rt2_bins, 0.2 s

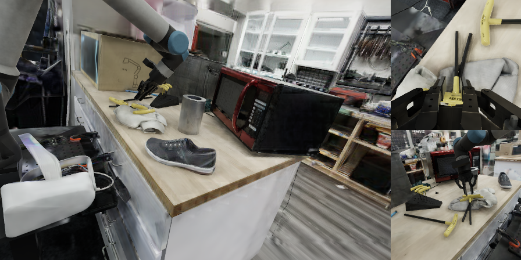R 497 172 91, -47 30 -83, 79 56 -24, 23. Camera 136 -660 325, 62 69 -37, 78 -60 19

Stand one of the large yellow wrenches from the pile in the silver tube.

0 123 132 109 127 127 126 184
